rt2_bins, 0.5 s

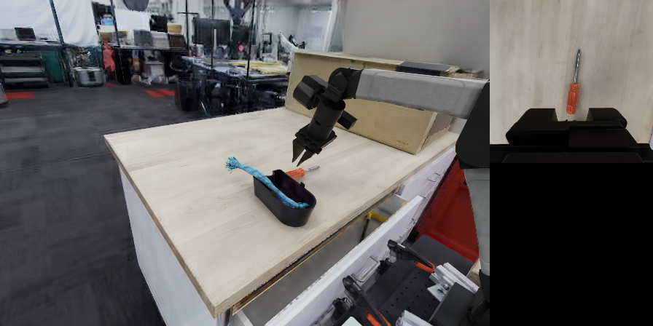R 477 66 87, 36 -23 -90, -93 -16 -33, 15. Camera 98 558 393, 69 -55 -48, -59 -80 8

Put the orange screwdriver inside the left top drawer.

0 138 136 128 129 129 127 201
